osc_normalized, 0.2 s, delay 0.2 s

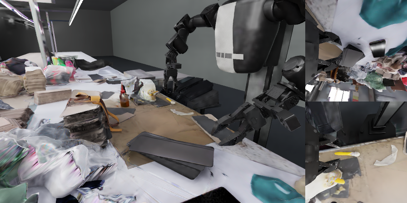R 226 -372 69, 0 0 -100, 100 -2 0, 47. L 336 309 82, 76 -20 -61, 59 -16 79, 47. Camera 724 773 411, -29 -90 -32, -95 31 0

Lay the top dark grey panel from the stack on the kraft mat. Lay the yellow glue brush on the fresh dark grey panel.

[0.006, -0.001, -0.117, 0.001, -0.003, -0.036, 0.02, 0.059, 0.056, -0.106, -0.003, 0.001, -0.014, 0.00]
